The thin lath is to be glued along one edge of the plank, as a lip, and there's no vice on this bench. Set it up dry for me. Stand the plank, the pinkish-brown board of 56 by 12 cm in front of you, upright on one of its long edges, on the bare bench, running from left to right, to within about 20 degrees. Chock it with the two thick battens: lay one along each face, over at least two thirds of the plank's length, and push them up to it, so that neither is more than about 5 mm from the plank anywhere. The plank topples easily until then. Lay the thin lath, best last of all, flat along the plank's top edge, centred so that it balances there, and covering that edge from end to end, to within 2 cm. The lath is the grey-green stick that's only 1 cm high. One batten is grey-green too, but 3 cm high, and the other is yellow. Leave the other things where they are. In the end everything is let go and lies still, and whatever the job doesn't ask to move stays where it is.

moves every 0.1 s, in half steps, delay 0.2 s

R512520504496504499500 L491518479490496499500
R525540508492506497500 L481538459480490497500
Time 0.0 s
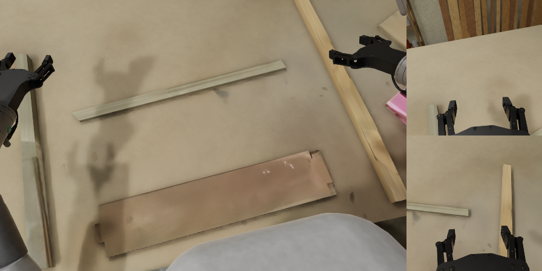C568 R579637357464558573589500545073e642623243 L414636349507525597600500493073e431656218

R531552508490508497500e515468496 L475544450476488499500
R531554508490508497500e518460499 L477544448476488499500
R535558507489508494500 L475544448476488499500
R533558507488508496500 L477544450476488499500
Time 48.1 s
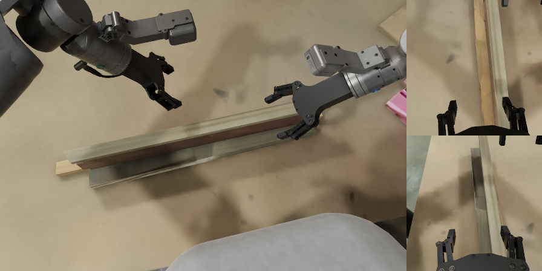C568 R537640315422561483477499597072e641603267 L490635330552585512523500403072e412580255

hold
hold
hold
hold
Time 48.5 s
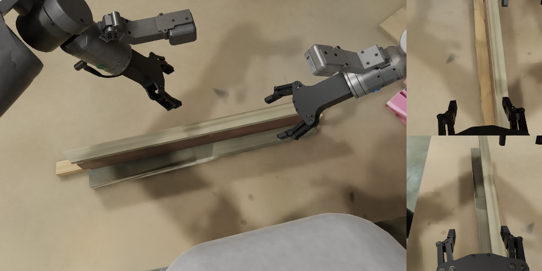C568 R537640315422561483477499597072e641603267 L490635330552585512523500403072e412580255

done
